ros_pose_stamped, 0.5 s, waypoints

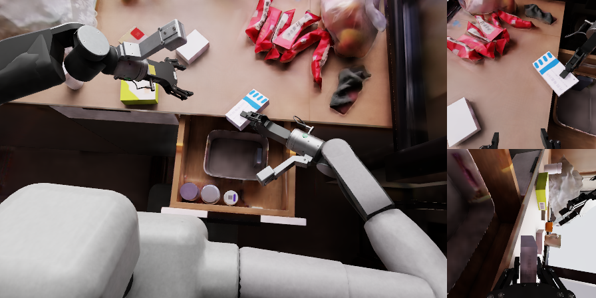R 360 -205 37, 48 82 -31, 22 23 95, 24. L 433 -33 94, 22 -58 -79, -95 -31 -4, 70. Camera 108 -161 759, 22 2 -98, 7 -100 0
right_pose: {position: {x: 0.3600, y: -0.2054, z: 0.0368}, orientation: {x: 0.239, y: 0.773, z: 0.572, w: 0.131}}
right_gripper: {position: 0.0240}
left_pose: {position: {x: 0.4334, y: -0.0332, z: 0.0945}, orientation: {x: 0.760, y: -0.562, z: 0.275, w: 0.177}}
left_gripper: {position: 0.0697}

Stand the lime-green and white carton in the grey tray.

right_pose: {position: {x: 0.3593, y: -0.2044, z: 0.0467}, orientation: {x: 0.236, y: 0.774, z: 0.572, w: 0.132}}
right_gripper: {position: 0.0205}
left_pose: {position: {x: 0.4332, y: -0.0333, z: 0.0944}, orientation: {x: 0.760, y: -0.561, z: 0.275, w: 0.177}}
left_gripper: {position: 0.0704}
